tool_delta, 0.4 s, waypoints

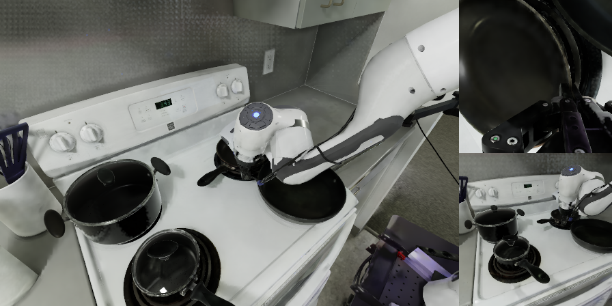R 51 544 567, -1 88 47, 1 47 -88, 4. Camera 589, 0 64 76, 100 0 0

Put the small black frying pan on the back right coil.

R501502502499501499538
